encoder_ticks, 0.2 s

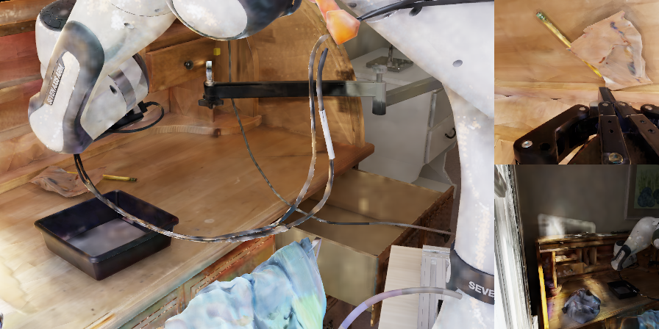R joints 28 52 -49 -105 22 169 15, 712 -269 296, 34 -53 -78, 60 76 -25, 0. Camera 108 661 715, 26 -88 -40, -96 -28 0
2372,2641,1488,855,2297,3975,2224,0

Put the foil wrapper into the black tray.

2348,2678,1510,893,2304,3996,2245,0
